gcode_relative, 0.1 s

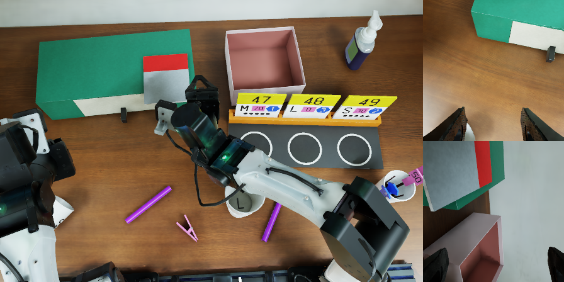R 409 42 189, 91 7 -40, 40 -4 92, 74. L 268 340 238, 61 21 -76, 32 -95 -1, 41. Camera 26 38 897, 35 -2 -93, -4 -100 1

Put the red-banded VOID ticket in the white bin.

T1 G91 G1 X0.7 Y9.7 Z-1.9 A0.4 B-2.0 C-0.1 S74.3
T2 G91 G1 X-8.3 Y4.2 Z0.9 A-0.2 B0.4 C0.0 S42.3
